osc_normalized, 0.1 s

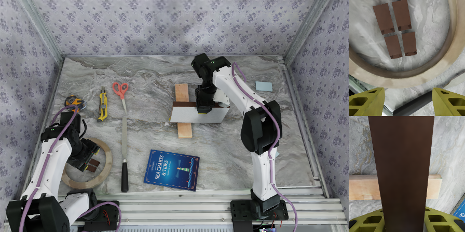R 373 -104 127, -1 13 -99, -100 -4 1, 22. L 168 313 98, 8 -5 -100, 86 -50 10, 44. Camera -144 3 971, 49 0 -87, 0 -100 0

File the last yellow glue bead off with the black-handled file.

[0.000, 0.000, 0.000, 0.000, 0.000, 0.000, 1.00, -0.006, -0.041, 0.003, 0.048, -0.066, -0.069, 0.04]
